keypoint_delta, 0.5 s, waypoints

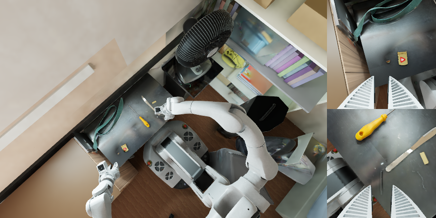R 10 1242 224, -14 99 -1, -9 0 100, 41. L -324 1154 -119, -15 95 28, 89 1 45, 27. Camera 1300, 0 98 21, 100 0 0

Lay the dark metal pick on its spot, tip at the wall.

R487541498496500526501500476 L500500500504500502496500498
